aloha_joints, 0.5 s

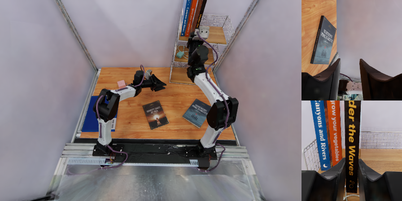R joints 15 105 97 35 20 -10, 562 -225 473, 89 -11 43, -13 -99 2, 16. L joints -27 119 79 23 45 -78, 414 -66 182, 29 -93 -21, 7 -19 98, 27. Camera -114 11 864, 51 2 -86, 2 -100 -1
[-0.468, 2.085, 1.378, 0.396, 0.777, -1.362, 0.32, 0.256, 1.839, 1.690, 0.603, 0.347, -0.180, 0.19]

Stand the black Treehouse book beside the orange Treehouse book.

[-0.468, 2.084, 1.378, 0.396, 0.777, -1.362, 0.33, 0.240, 2.020, 1.862, 0.654, 0.331, -0.181, 0.00]
